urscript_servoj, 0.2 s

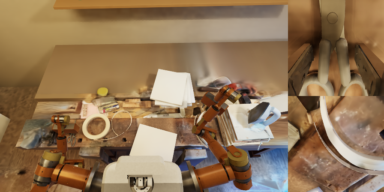R joints 142 -93 -48 -110 -41 148 -3, 431 -460 234, 1 1 -100, -72 -70 -1, 84. L joints 70 92 -106 -114 -7 132 -3, 329 551 74, 1 0 -100, 0 -100 0, 34. Camera -88 -22 1299, 52 2 -85, 0 -100 -2
servoj([2.4722, -1.6314, -0.8458, -1.9123, -0.7130, 2.5820, -0.0575]) # right
rq_move(1) # right
servoj([1.2245, 1.6101, -1.8502, -1.9910, -0.1164, 2.3112, -0.0490]) # left
rq_move(152) # left

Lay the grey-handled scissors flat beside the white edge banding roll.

servoj([2.4750, -1.6237, -0.8456, -1.9110, -0.7140, 2.5878, -0.0624]) # right
rq_move(109) # left
